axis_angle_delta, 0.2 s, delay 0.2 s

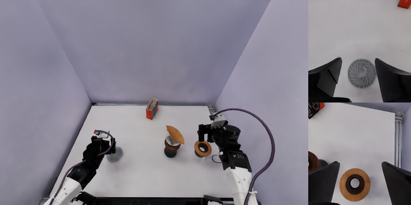R 329 -322 266, 90 10 -42, 15 -98 9, 84. L 300 246 169, 93 -2 -36, -5 -100 -5, 66. Camera -46 -31 876, 69 1 -72, 2 -100 0

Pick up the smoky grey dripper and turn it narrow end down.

left position: -4.0 -0.6 -3.7; rotation: -0.20 -0.02 0.98 9.6; gripper: 6.5
